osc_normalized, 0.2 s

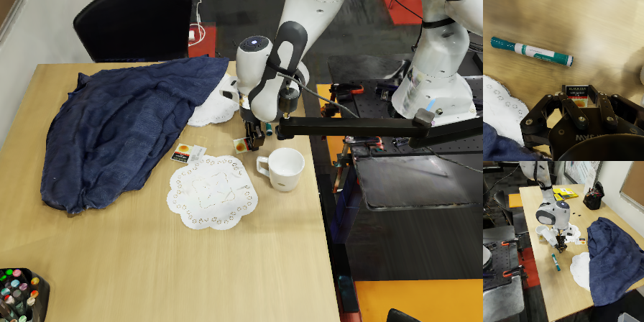R 462 12 10, -1 0 -100, -24 97 0, 50. Camera 543 844 951, -4 -63 -78, -100 6 0

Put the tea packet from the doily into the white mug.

[-0.029, 0.028, 0.250, -0.018, 0.233, -0.082, 0.77]
